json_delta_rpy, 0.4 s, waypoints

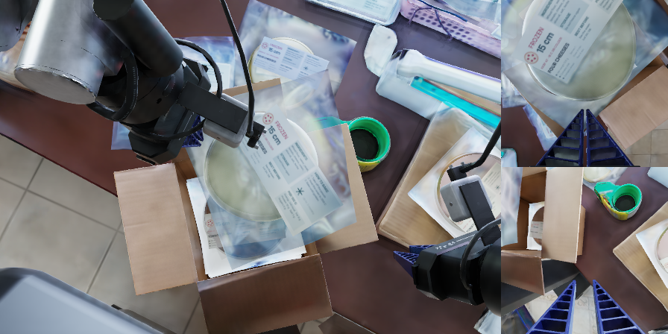R 321 -251 232, 4 53 -85, 66 -65 -37, 25. L 326 50 284, 0 -34 -94, -100 -2 0, 6. Camera 192 -89 1004, 18 9 -98, 44 -90 0

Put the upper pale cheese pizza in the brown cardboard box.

{"right": {"position": {"x": -0.1, "y": -0.1, "z": -0.1}}, "left": {"position": {"x": -32.9, "y": -6.3, "z": 0.7}, "rotation": {"roll": 0.2, "pitch": 0.1, "yaw": -8.1}, "grip": 0.00}}
